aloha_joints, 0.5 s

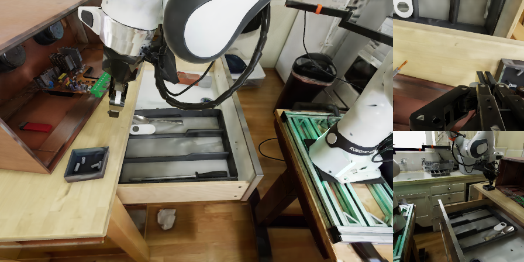R joints -31 17 36 -116 -13 149 -2, 678 46 95, 35 7 -93, -23 97 -1, 6. Camera 494 381 414, -3 -67 -74, -100 -2 6
[-0.543, 0.294, 0.620, -2.021, -0.219, 2.609, -0.040, 0.07]

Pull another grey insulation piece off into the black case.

[-0.342, 0.451, 0.545, -1.816, -0.341, 2.499, 0.155, 0.00]
